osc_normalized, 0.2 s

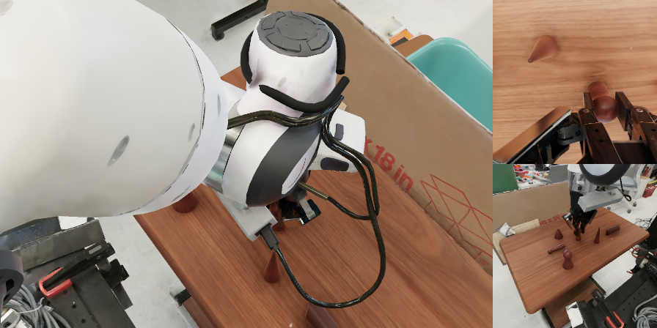R 576 46 48, 0 0 -100, 0 100 0, 28. Camera 326 -242 769, 30 44 -85, 83 -56 0

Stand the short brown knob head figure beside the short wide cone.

[0.001, 0.000, -0.002, 0.000, 0.000, 0.000, 0.99]
